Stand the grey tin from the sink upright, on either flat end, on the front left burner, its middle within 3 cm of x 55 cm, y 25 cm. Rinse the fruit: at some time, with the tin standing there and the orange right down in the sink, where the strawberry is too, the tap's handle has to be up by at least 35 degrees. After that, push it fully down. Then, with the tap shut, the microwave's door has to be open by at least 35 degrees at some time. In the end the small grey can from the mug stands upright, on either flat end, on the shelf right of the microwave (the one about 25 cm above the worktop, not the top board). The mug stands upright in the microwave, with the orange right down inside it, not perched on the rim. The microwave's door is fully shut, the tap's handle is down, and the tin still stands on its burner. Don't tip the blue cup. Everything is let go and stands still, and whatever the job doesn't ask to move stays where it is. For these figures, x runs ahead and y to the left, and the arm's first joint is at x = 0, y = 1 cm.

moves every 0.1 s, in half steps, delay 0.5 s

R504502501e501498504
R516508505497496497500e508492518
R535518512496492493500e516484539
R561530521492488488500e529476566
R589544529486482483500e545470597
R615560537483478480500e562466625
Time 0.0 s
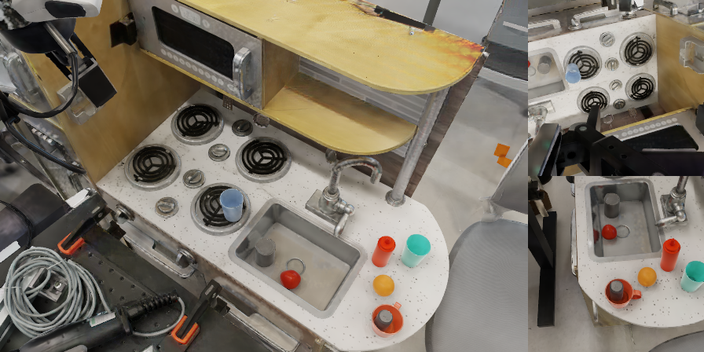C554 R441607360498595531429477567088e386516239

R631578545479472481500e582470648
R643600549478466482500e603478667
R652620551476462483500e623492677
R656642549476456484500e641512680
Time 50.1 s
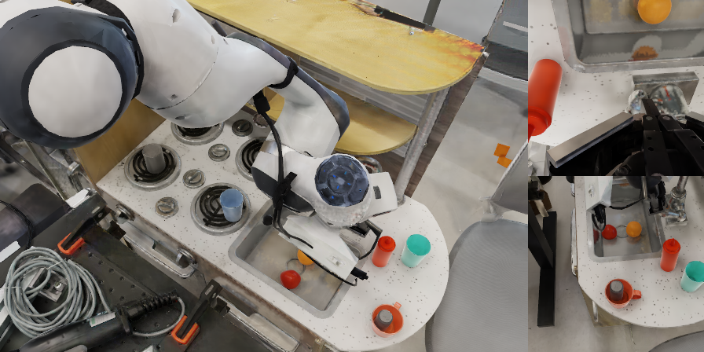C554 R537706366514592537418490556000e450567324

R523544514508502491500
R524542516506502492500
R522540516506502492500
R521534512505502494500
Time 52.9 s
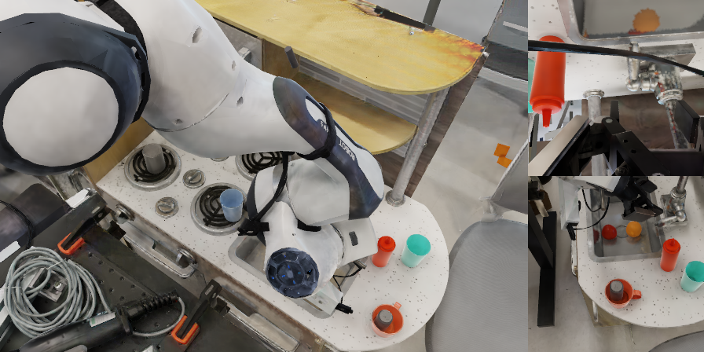C554 R536698362531572562416489554056e454557315

R504504499
R504504499
R502504499
R503506501
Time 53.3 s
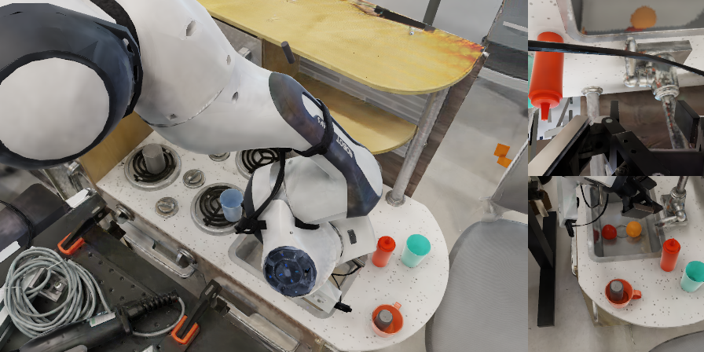C554 R536697362531572562416490554056e453556315

R503506501
R503506501
R506498473
R512492446
R516484419
R518476404
R515470407
R513464408
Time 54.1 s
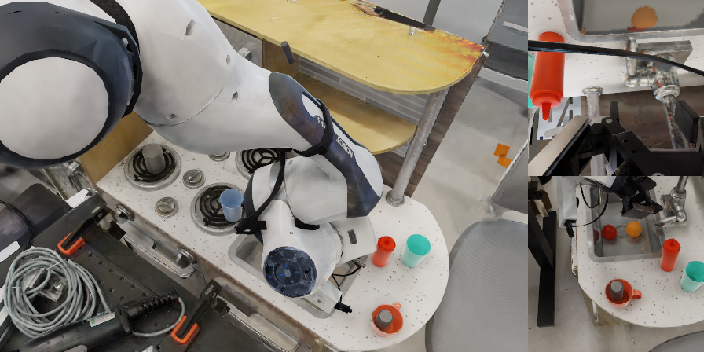C554 R536697361531572562416490554056e454556315

R512464410502496499500
R510466417501494497500
R511472417499492496500
R513476414497490497500
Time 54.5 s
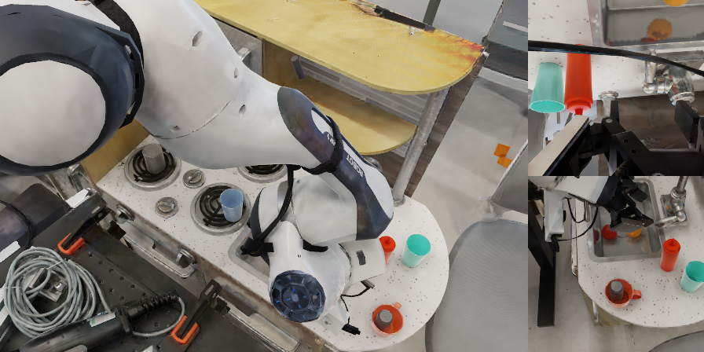C554 R540697349532573561417491555056e455554312

R514480418497488497500
R520486416496486495500
R524490415496486493500
R525496419493486492500
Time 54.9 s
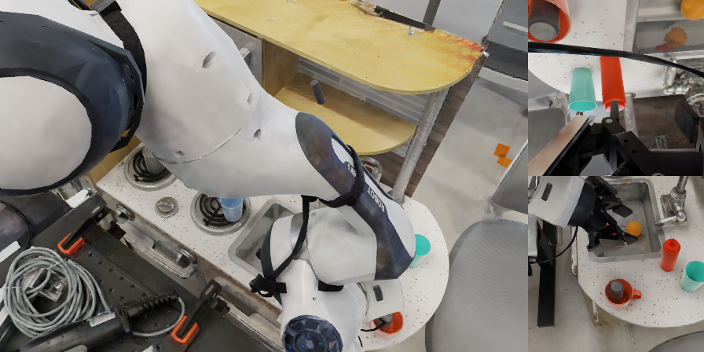C554 R544694336532573561417491555056e458552307

R525516433494486494500
R524534450494488495500
R523548467494488495500
R521546481495490497500
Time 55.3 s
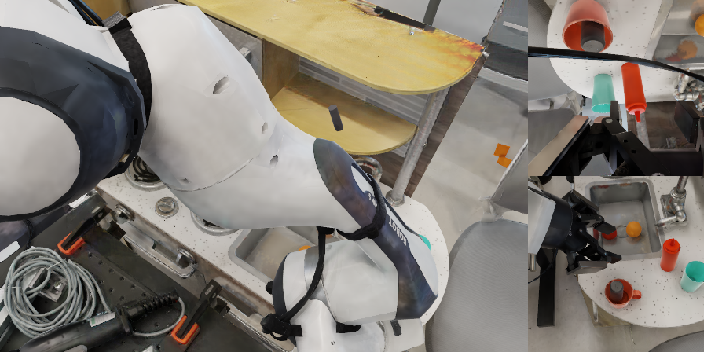C554 R547692323531573560414495551056e460551303

R518546492497492499500
R517540501497494499500
R518536505
R519532507
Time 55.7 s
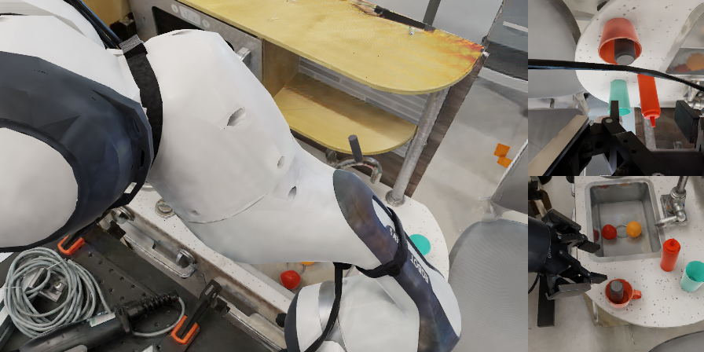C554 R550693314531574560412498548056e463552300

R517528507
R517528507
R517528507
R517526507
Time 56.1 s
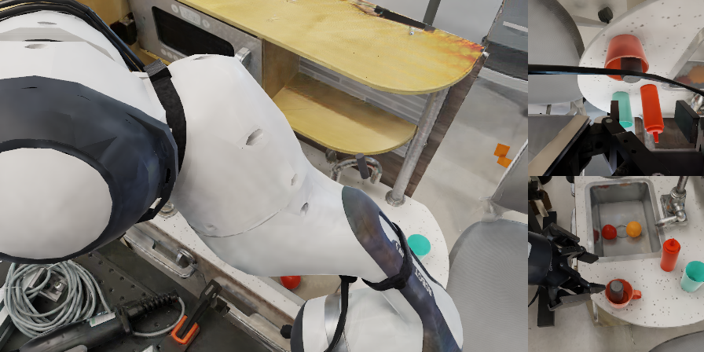C554 R551699313530575559411499546056e465557300

R516520505
R516514503
R515508502
R515506502
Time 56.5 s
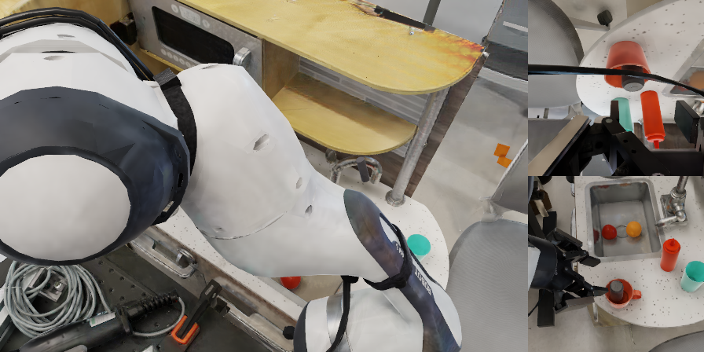C554 R551702313529575559411499545056e466560301

R513506500
R508506498
R504504499
hold
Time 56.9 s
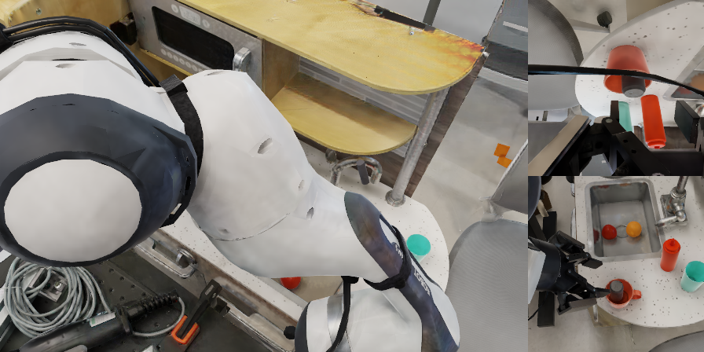C554 R552704314529575559411499545056e467562301

hold
hold
hold
hold
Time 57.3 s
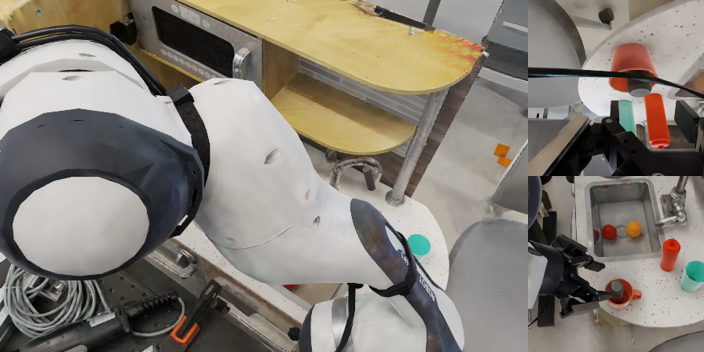C554 R553705314530574560411500545056e468563300

hold
R504516513
R511532528
R515542533
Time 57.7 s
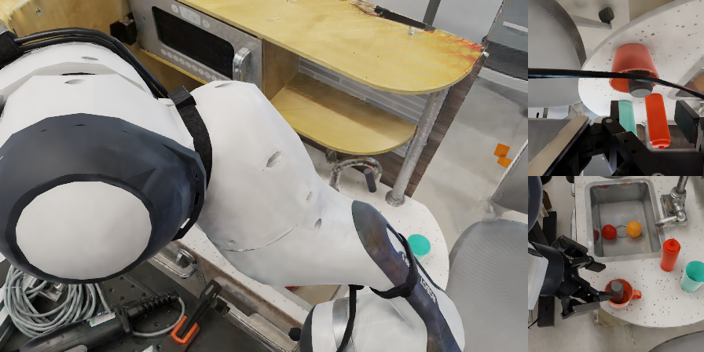C554 R553705314530574560411500545056e469564300

R517546533
R514542525
R514534517
R512524511
R511516509
R508510506
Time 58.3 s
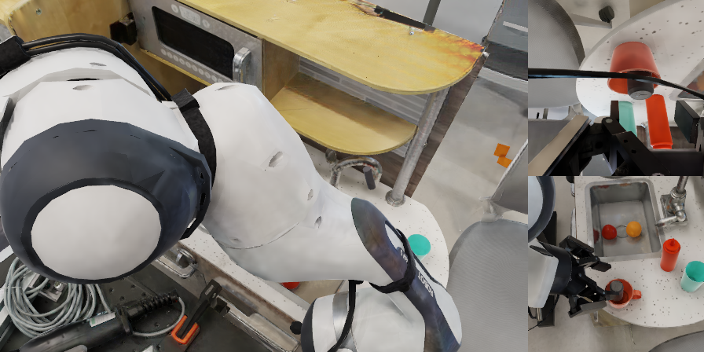C554 R554707318530574560411500545056e469566301

R506506505
R503504503
R501504502
R501502502501502502460
